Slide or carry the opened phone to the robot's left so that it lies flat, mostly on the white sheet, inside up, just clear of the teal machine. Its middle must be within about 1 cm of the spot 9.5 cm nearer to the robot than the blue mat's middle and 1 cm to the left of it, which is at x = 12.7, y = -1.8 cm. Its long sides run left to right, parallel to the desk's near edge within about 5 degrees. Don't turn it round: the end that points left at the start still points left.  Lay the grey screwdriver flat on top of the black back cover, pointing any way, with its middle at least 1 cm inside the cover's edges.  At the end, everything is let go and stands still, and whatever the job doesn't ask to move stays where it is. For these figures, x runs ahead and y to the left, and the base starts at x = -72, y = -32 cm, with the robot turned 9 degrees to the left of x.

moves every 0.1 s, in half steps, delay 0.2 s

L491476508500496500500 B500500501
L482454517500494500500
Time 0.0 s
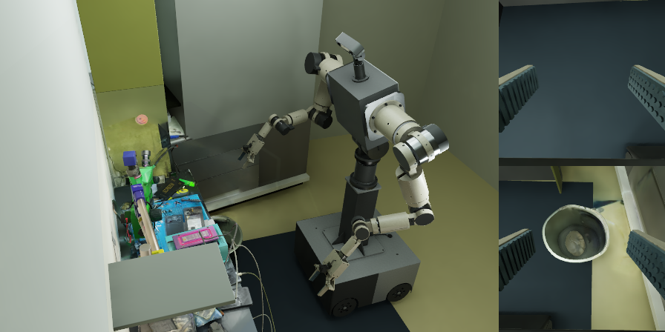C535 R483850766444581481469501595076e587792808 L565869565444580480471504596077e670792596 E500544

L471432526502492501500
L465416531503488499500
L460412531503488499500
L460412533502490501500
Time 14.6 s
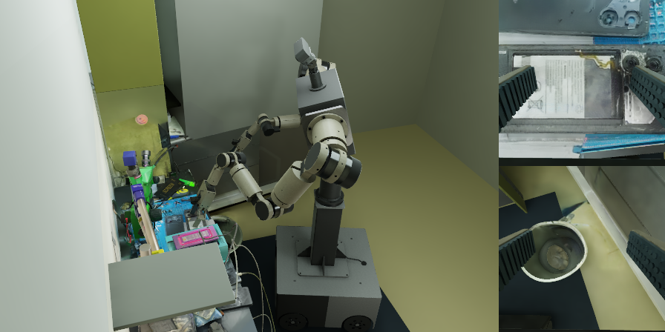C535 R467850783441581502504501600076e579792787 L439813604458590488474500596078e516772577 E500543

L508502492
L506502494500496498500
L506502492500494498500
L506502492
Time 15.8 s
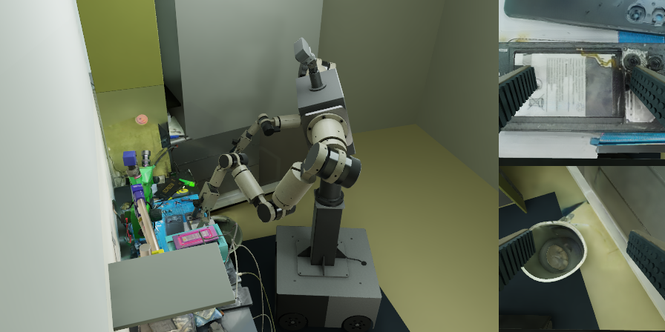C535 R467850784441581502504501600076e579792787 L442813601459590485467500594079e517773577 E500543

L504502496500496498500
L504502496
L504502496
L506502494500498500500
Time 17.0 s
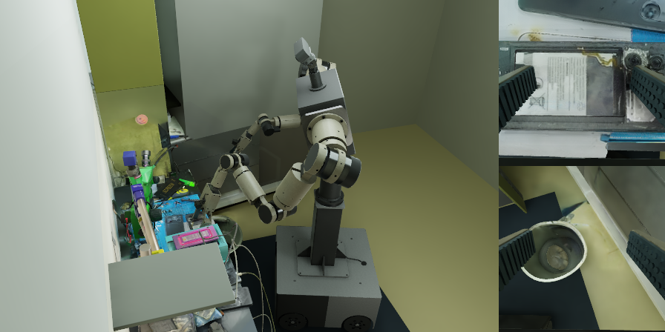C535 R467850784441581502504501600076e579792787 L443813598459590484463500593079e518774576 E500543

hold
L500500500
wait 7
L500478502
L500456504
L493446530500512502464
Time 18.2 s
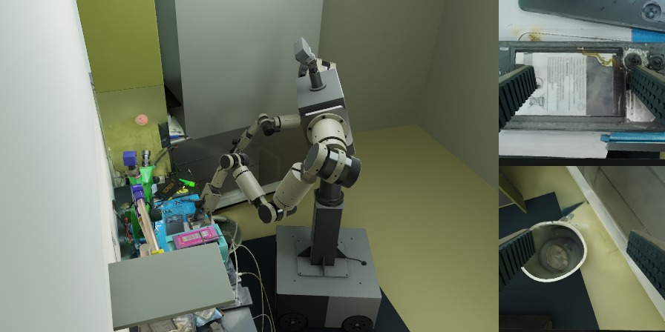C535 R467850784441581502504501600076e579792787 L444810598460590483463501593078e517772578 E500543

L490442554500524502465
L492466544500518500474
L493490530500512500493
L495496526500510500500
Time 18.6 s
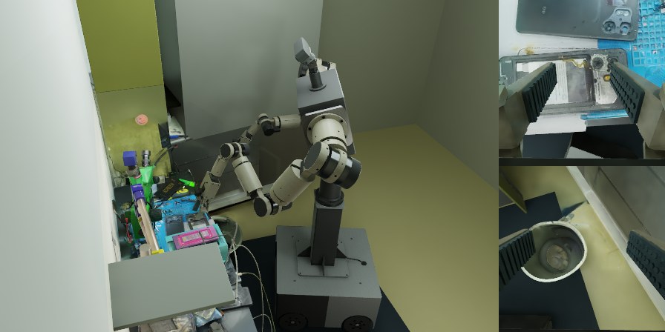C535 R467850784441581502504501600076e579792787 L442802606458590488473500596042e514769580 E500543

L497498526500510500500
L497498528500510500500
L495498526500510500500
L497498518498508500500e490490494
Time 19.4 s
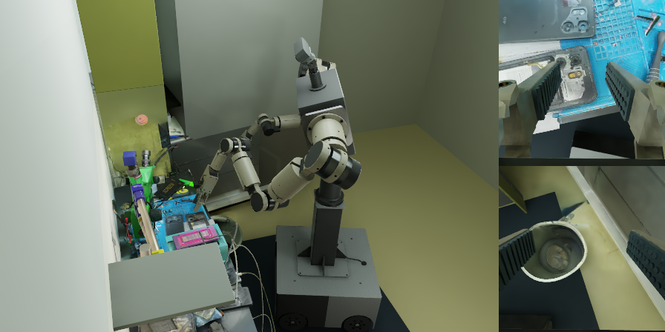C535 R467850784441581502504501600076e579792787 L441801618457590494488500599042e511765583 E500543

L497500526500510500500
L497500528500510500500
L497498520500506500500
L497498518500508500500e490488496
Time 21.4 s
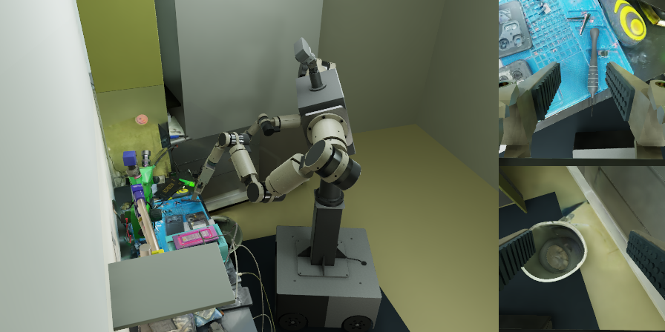C535 R467850784441581502504501600076e579792787 L438800636457590503510501600042e507759588 E500543

L500500506
L498500506500502502500
L498500504
L500500504500502500500
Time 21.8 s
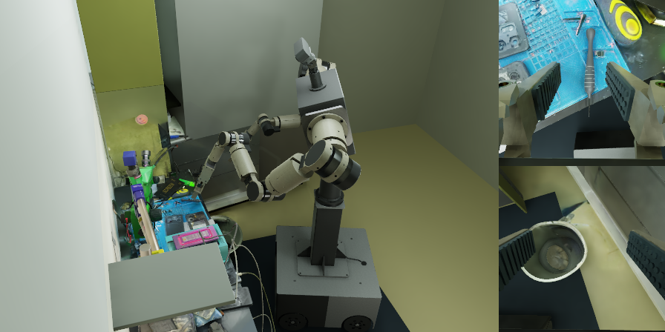C535 R467850784441581502504501600076e579792787 L438800637456590504511501599042e507758588 E500543

L500500506
L498500506500504500500
L498498504
L498498504
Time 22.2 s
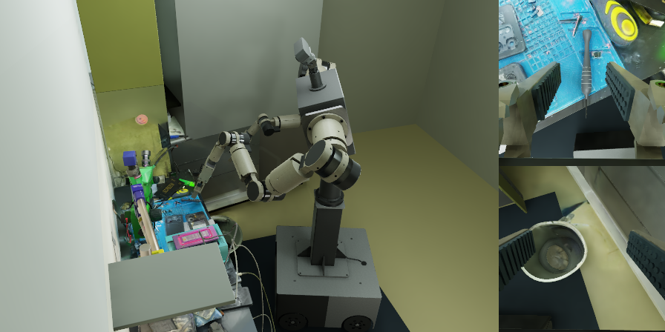C535 R467850784441581502504501600076e579792787 L438800638456590505512501599042e507758589 E500543

L498500506
L500500504500502500500
hold
hold
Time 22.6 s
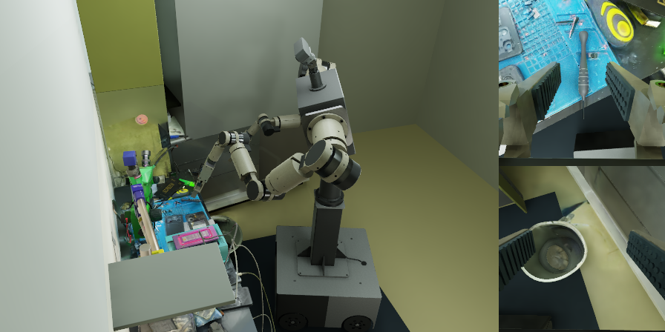C535 R467850784441581502504501600076e579792787 L438800639456590505513501599042e507758589 E500543

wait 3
L500508502500502500492
L500516502500502500492
L500518500500500500495
L500516500
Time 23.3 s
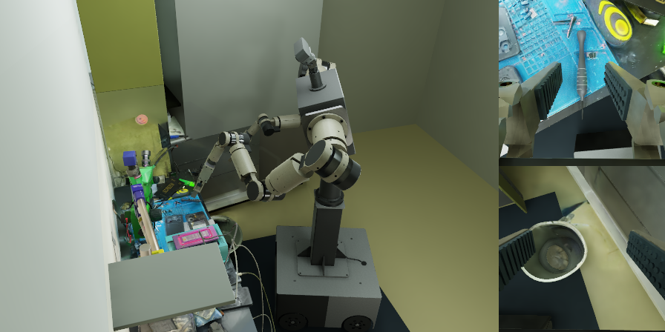C535 R467850784441581502504501600076e579792787 L438802639456590506514501599035e507759588 E500543

L500514500
L500512500
L500512500
L500512500
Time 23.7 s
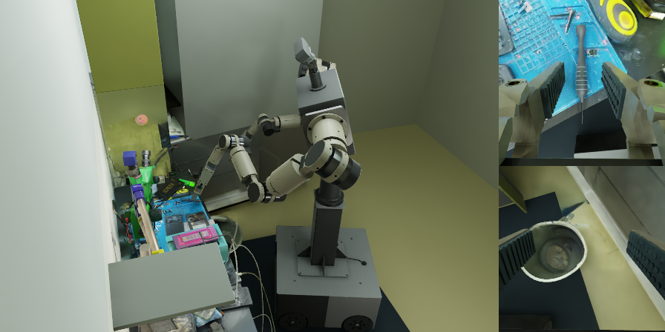C535 R467850784441581502504501600076e579792787 L438805639456590506514501599035e508760588 E500543

L502508500
L502506500
L500508500
L500508500
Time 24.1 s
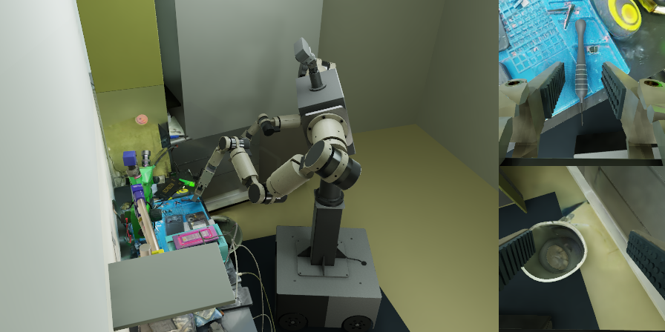C535 R467850784441581502504501600076e579792787 L438807639456590506514501599035e509761588 E500543

L500506500
L500506500
L500506500
L500506500
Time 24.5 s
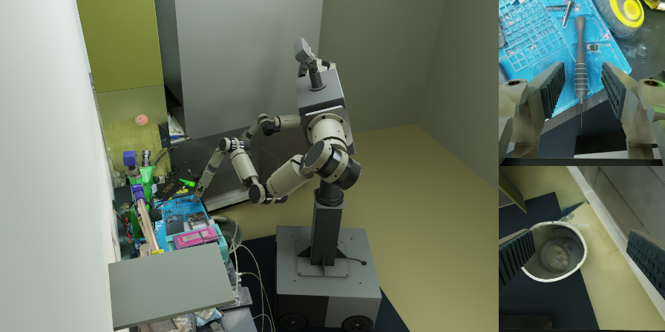C535 R467850784441581502504501600076e579792787 L438808639456590506514501599035e509761588 E500543

L500504500
L500504498
L500506498
L500506500
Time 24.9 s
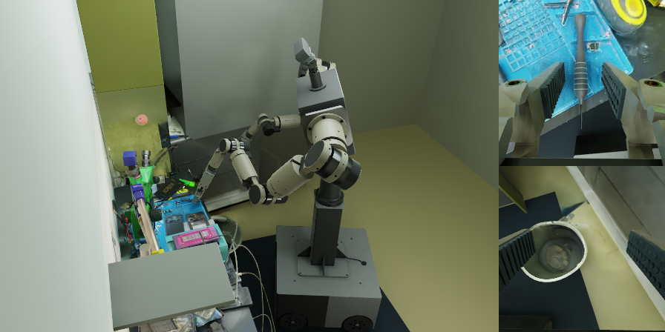C535 R467850784441581502504501600076e579792787 L438809639456590506514501599035e509762587 E500543

L500504500
L500504500
L500506500
L500506500
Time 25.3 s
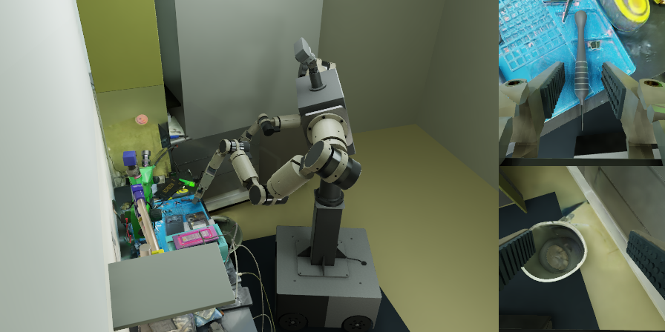C535 R467850784441581502504501600076e579792787 L438810639456590506514501599035e510762587 E500543

L500502500500500500466
L500500500500500500466
L500500500500500500479
L500502498500500500489
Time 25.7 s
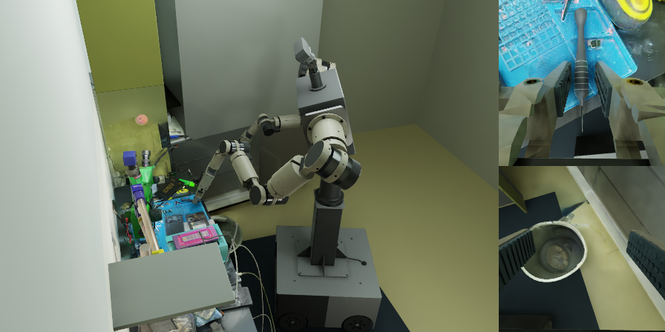C535 R468850784441581502504501600076e579792787 L438811640456590506515500599012e510762587 E500543

L500502498500500500489
L500500496500500498489
hold
hold
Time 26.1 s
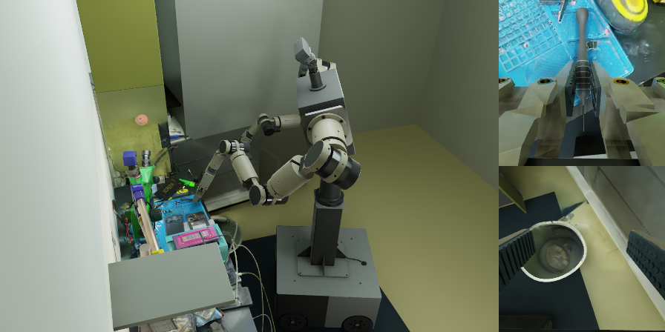C535 R468850784441581502504501600076e579792787 L438811640457590507515500599012e509762587 E500543

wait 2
L500482496
L500462494
L491456474500510502490
L484456453500520502490
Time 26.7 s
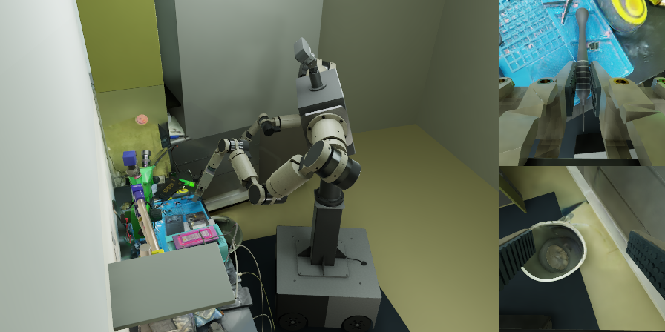C535 R468850784441581502504501600076e579792787 L438807639457590506515500599012e508761586 E500543

L486476457500516500490
L489494470500512500490
L491498474500512500490
L491498472500512500490
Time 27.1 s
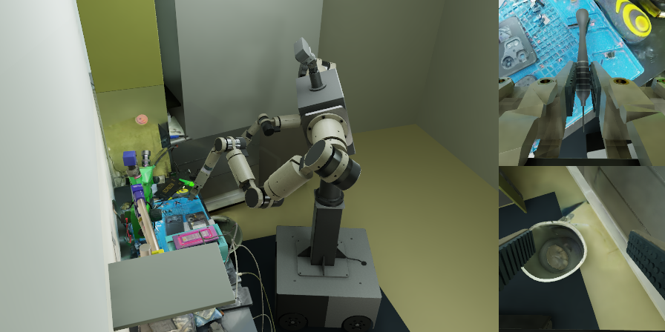C535 R467850784441581502504501600076e579792787 L435801631458590512528500596012e506760578 E500543

L491498472500512500490
L493500480500508500490
L493500480500508500490
L493500474500510500490
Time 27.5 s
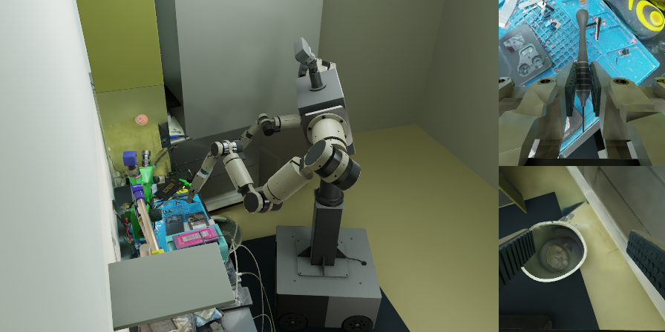C535 R467850784441581502504501600076e579792787 L433801626459590515536500593012e505760572 E500543

L491500472500510500490e503504482
L491500474500512500490e503504482
L493500474500512500490
L493500478498508500490
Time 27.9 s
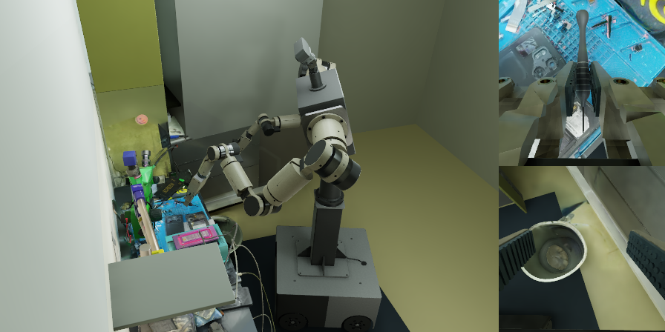C535 R467850784441581502504501600076e579792787 L432801620461590519544500590012e505760568 E500543

L493500480500508500490
L493500476500510500490
L491500472500510500490
L491500472500512500490
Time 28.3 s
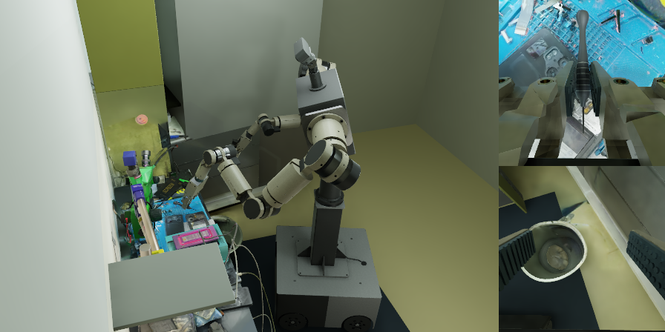C535 R467850784441581502504501600076e579792787 L430801616462590522551501586012e505759563 E500543

L491500472500512500490
L493498478500508500490
L493500478500508500490
L493500476500510500490e501500488
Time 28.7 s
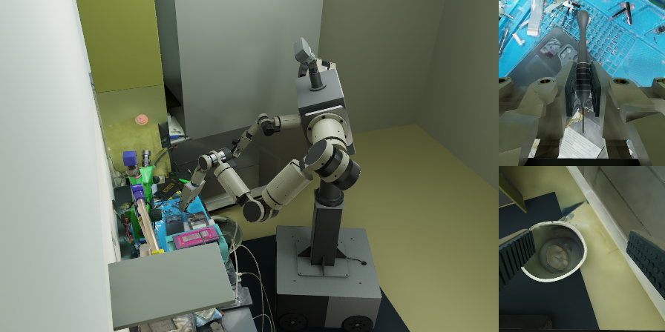C535 R467850784441581502504501600076e579792787 L429801610464590525558500582012e505757558 E500543

L493500474500510500490e502498490
L491500474500512500490
L491500474500510500490
L493500480500508502490
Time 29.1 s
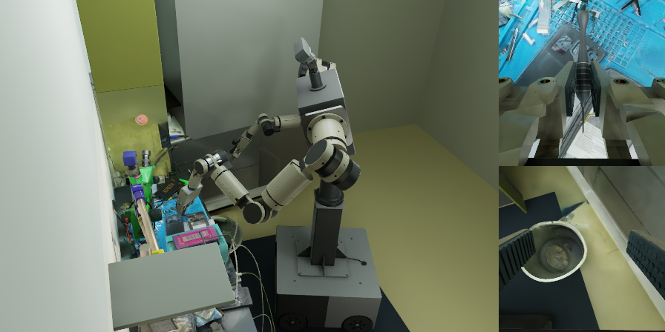C535 R467850784441581502504501600076e579792787 L427801605467590528565500576012e505756555 E500543

L493504482500508502490
L495508482500506500490
L495508482500506500490
L495506484500506500490
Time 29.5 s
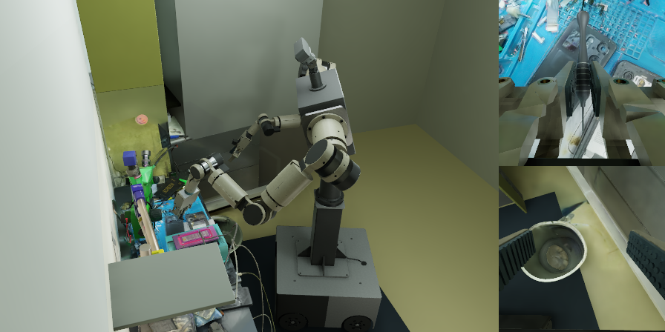C535 R467850784441581502504501600076e579792787 L426802601468590530569501572012e504755551 E500543

L495506486500504500490
L495506488500504500490e500500506
L498506490500504500490e500500506
L498504492500504500490
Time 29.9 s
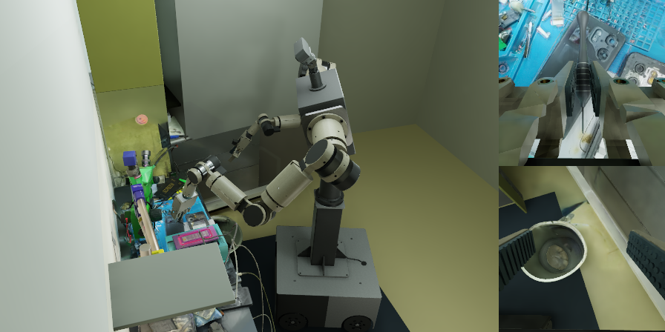C535 R467850784441581502504501600076e579792787 L425803598469590531572501569012e505754550 E500543

L498504490
L498504492500502500490
L498502496
L498504498
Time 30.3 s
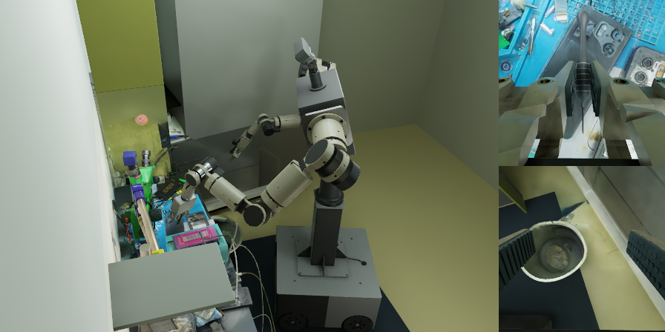C535 R467850784441581502504501600076e579792787 L424804596470590532574501567012e505754550 E500543

L500506498
L500506498
L500506498
L500506498
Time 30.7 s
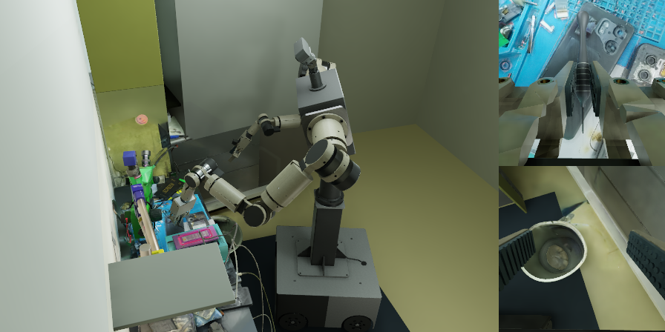C535 R467850784441581502504501600076e579792787 L424805596470590532574501567012e505755550 E500543

L500504498e501504512
L500504498e501506512
L500506502
L500506500
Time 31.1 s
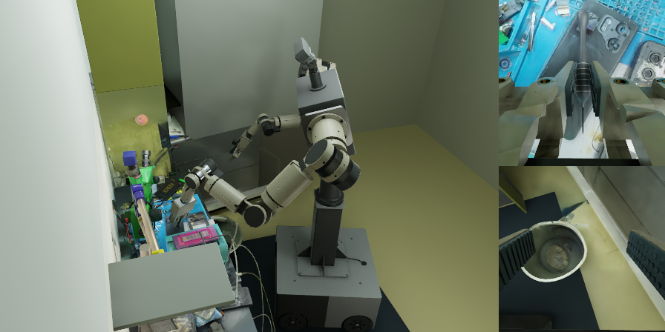C535 R467850784441581502504501600076e579792787 L424806595470590532574501567012e505756550 E500543

L500504498
L500504498
L500504498
L500504498
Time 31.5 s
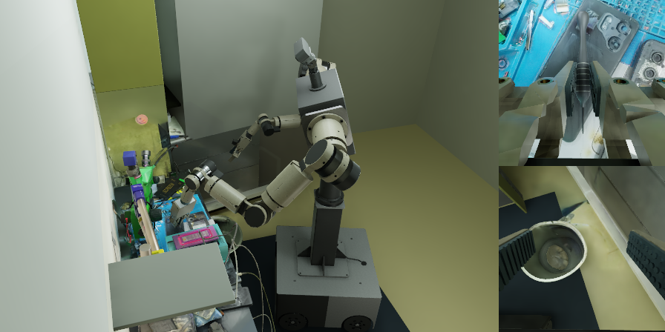C535 R467850784441581502504501600076e579792787 L424807595470590532574501567012e506756551 E500543

L500506500
L500504500
hold
hold
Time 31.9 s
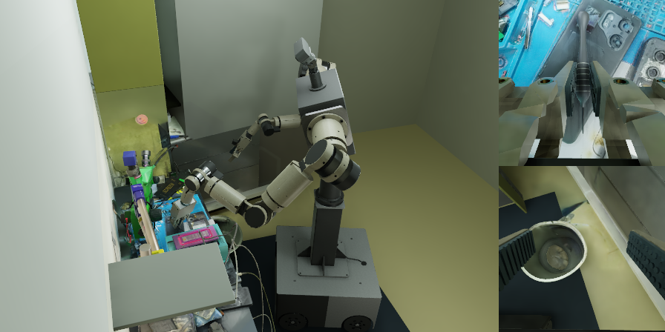C535 R467850784441581502504501600076e579792787 L424808595470590532574501567012e506757551 E500543

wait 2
L500502500
L500506500
L500506500
L500504500
L500504500
L500506500
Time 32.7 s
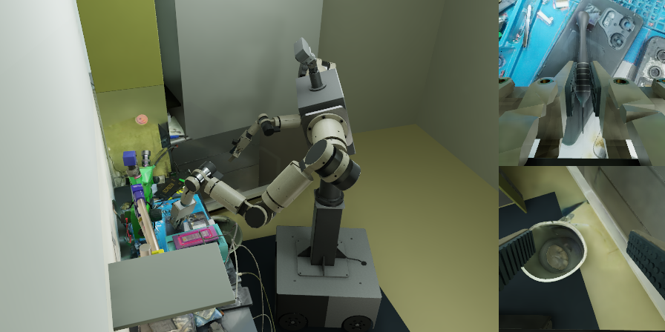C535 R467850784441581502504501600076e579792787 L424809595470590532574501567012e506757551 E500543

L500506500
L500506500
L500506500
L500504498
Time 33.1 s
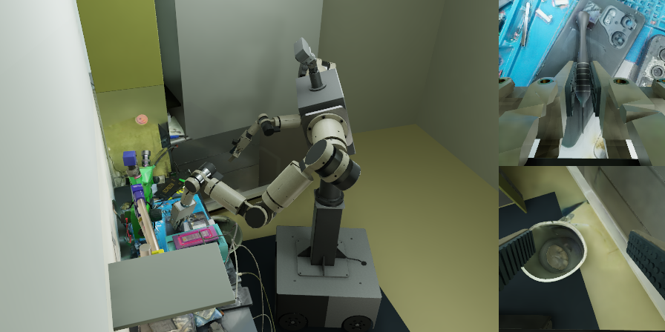C535 R467850784441581502504501600076e579792787 L424810595470590532574501567012e506757551 E500543

L500500500
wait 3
L500502498500500500524
L500500498500500500524
L500500500500500500518
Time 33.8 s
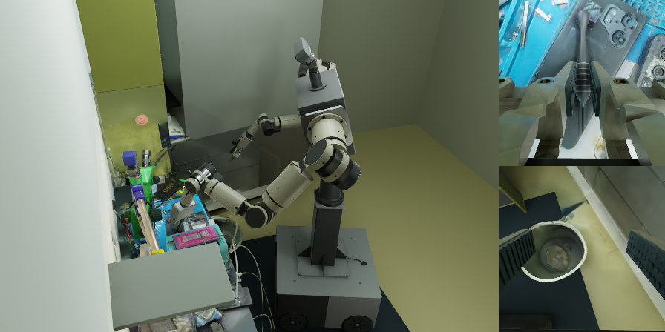C535 R467850784441581502504501600076e579792787 L424810595470590532574501567024e506757551 E500543

hold
hold
hold
hold
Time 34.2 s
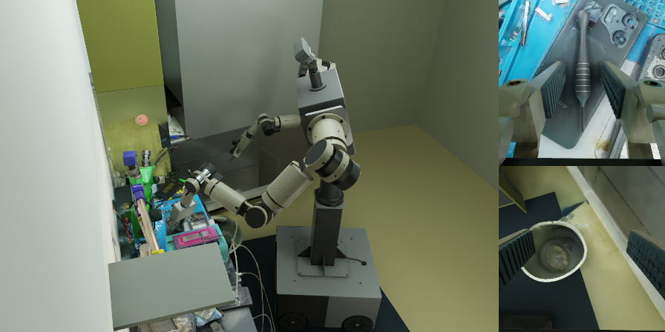C535 R467850784441581502504501600076e579792787 L424809595470590532574501567034e506756551 E500543

L502478500
L502456502
L512436505500500500540
L522424509500500500540
L533428513500500502530
L545432516500500502511
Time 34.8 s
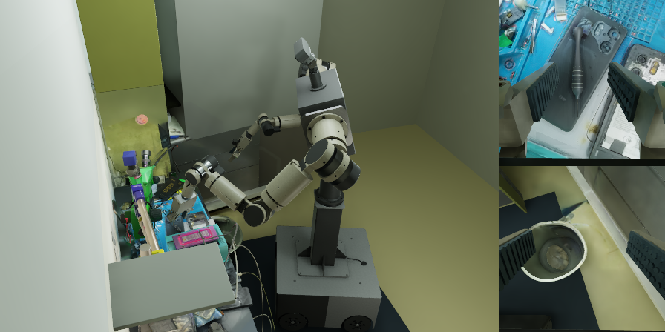C535 R467850784441581502504501600076e579792787 L427797596471590532574501567065e505754550 E500543

L539452514
L527466513
L512482507e499504514
L502496502e501504512
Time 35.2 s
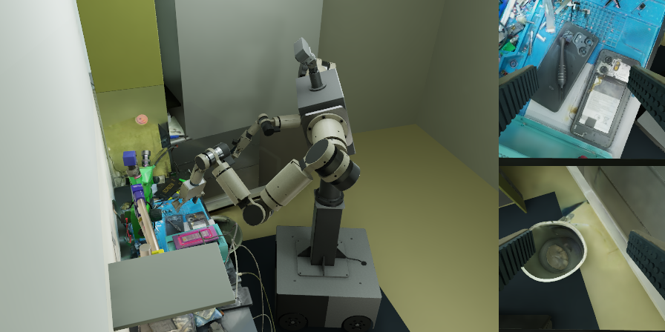C535 R467850784441581502504501600076e579792787 L435786599470590532574501567076e504753550 E500544

hold
hold
hold
hold
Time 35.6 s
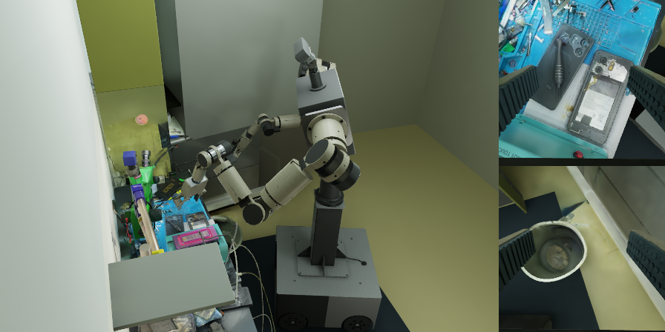C535 R467850784441581502504501600076e579792787 L435785600470590532574501567076e504754551 E500544

hold
hold
hold
hold
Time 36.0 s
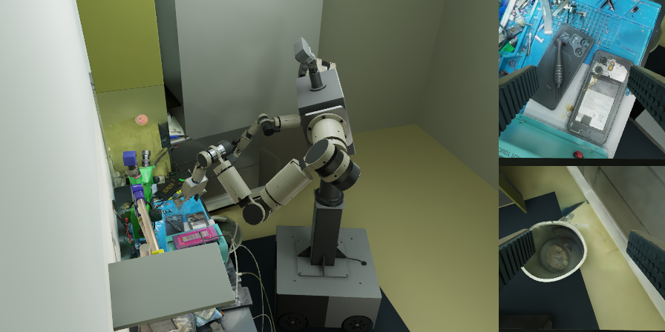C535 R467850784441581502504501600076e579792787 L435785600470590532574501567076e504754551 E500544

hold
hold
hold
hold
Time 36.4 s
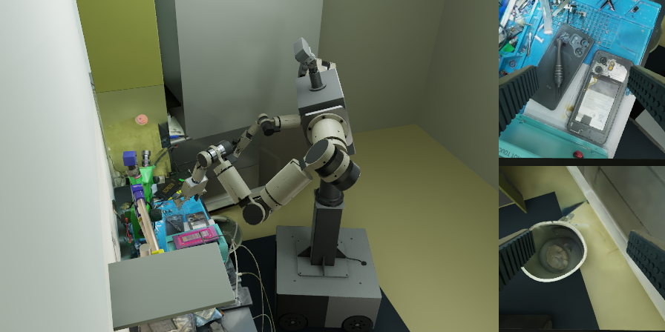C535 R467850784441581502504501600076e579792787 L435785600470590532574501567076e504754551 E500544

hold
hold
hold
hold
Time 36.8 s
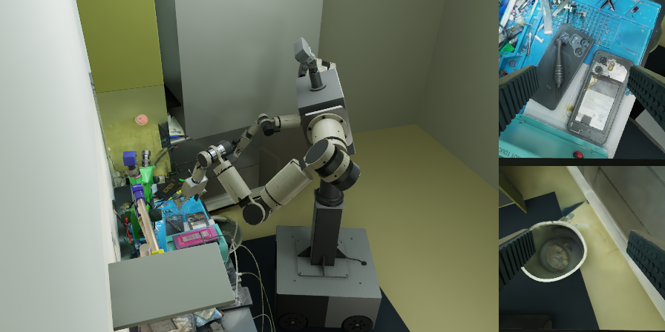C535 R467850784441581502504501600076e579792787 L435785600470590532574501567076e504754551 E500544

done
